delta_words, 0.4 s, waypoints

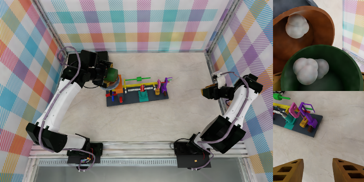R 353 719 421, -54 64 54, 82 25 52, 36. L -149 670 488, 42 74 53, 23 -65 72, 75. Camera 960, -1 87 50, 100 1 0

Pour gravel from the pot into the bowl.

R left 1 up 1 tipaway 0 close 1 L right 6 up 16 away 1 cw 3 tipright 16 close 40
